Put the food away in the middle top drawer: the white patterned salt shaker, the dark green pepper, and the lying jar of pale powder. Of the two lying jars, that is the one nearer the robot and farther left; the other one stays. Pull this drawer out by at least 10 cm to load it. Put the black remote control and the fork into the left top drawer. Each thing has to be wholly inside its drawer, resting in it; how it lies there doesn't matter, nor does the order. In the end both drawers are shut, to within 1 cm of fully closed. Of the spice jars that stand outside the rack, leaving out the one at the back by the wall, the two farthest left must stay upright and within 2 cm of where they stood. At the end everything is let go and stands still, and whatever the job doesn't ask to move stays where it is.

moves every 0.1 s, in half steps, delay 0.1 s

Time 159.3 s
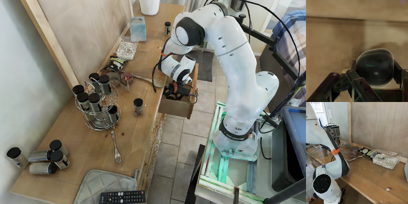C550 R530750468473595486405476519056e548586426

R488506501501502506512
R488506499499502506512
R488506497499502506507
R490506497499502506500
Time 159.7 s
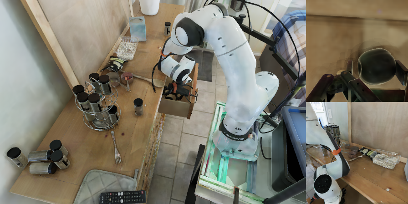C550 R529751469472595486405475519068e548587427

R494506499
R498504500
hold
hold
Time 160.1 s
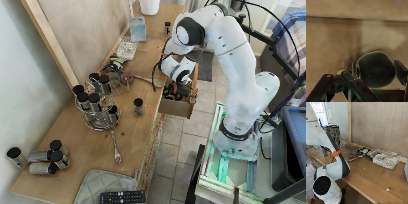C550 R528751469470594486406473520068e549587428

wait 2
R510474501
R522450503500502500500
R530426502500502502500
R538404499
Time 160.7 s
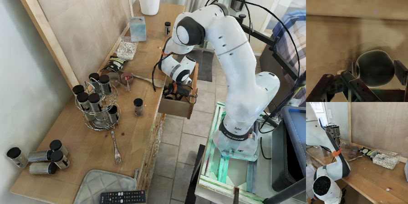C550 R529750470470594487406473521068e550585427

R541390491
R542384485498498504500
R539378479
R537376474494500501500
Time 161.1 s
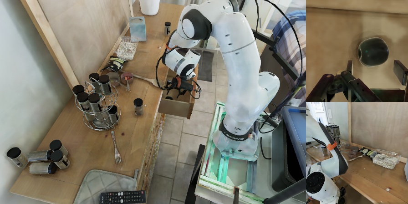C550 R535737473470595490406472519068e555576423

R535370474494500497500
R533364474495500493500
R528360469495496491500
R524358465497496492500
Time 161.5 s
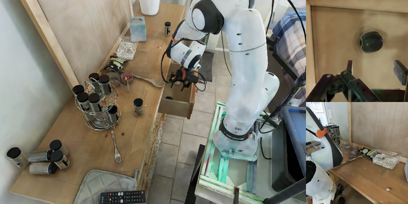C550 R540721476473596492405475518068e563565414

R517354458497490492500
R514354451497486492500
R505352444499480494500
R497350439498474496500
